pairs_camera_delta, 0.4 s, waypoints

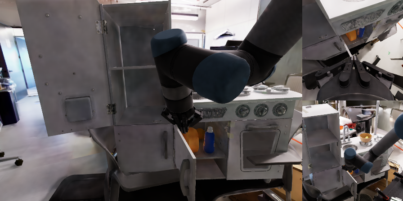R 108 90 484, 26 74 62, 90 5 -43, 1. Camera 421, -6 -97 -23

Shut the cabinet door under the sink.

position x=-47 y=+60 z=-5 rotation rx=+0.1 ry=+9.0 rz=+2.3 grip=-1
